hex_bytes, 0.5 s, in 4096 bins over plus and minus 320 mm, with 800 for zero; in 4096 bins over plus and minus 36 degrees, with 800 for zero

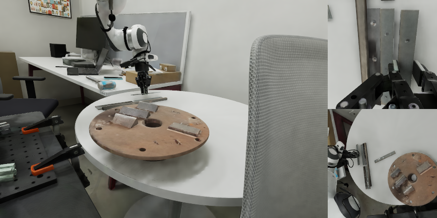R -84 265 973, 15 97 -20, -60 25 76, 22. Camera 298, 3 34 94, 100 -9 0

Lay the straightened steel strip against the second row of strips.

7FF80080180F8027FEFFE
